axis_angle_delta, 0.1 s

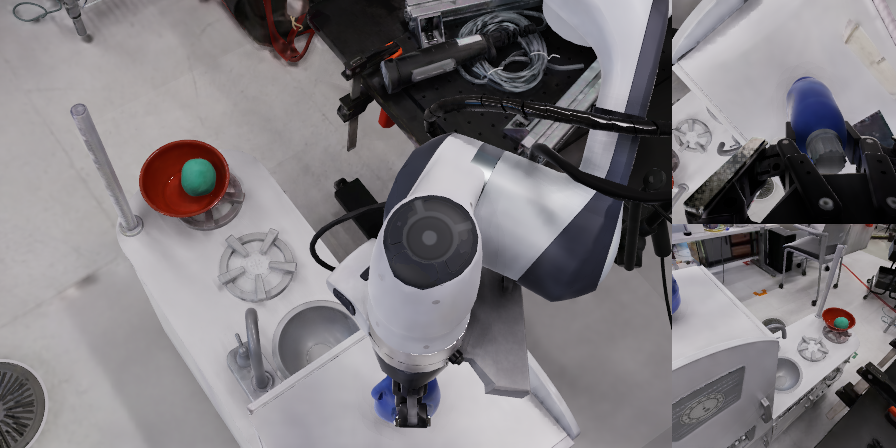R 603 365 481, -2 3 -100, 55 84 1, 42. Camera 814 553 1381, -25 -39 -89, -84 54 0

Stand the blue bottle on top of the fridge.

position: 0.5 -0.5 -1.9; rotation: -0.66 -0.40 -0.64 2.2; gripper: 0.2
